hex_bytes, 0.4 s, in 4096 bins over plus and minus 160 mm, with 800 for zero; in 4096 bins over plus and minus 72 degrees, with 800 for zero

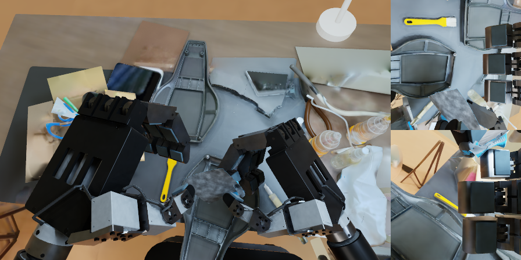R 13 430 38, -76 60 -26, 7 -33 -94, 0, tips -107 -75 122, -93 -90 110, -54 -87 104, -34 -106 98. L -51 362 55, 44 88 -16, -24 29 93, 43, tips -112 65 132, -109 113 133, -85 133 134, -61 151 125. Camera 613, -8 95 32, 100 8 0

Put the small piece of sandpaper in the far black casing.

800800800800800800FFF8008008008008008008008008008008008007F584E87883B7F081AA13800800800800800800800800800800800800
